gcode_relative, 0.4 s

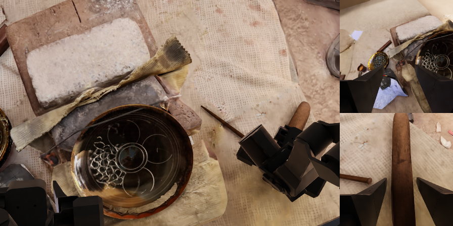R 231 -226 13, 28 -30 -91, -77 -64 -3, 53. L 277 232 419, 76 -11 -65, -27 -95 -15, 56. Camera 93 97 1193, 27 -11 -96, -38 -92 0

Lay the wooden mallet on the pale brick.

T1 G91 G1 X0.0 Y0.0 Z0.4 A0.0 B-0.2 C0.4 S13.0
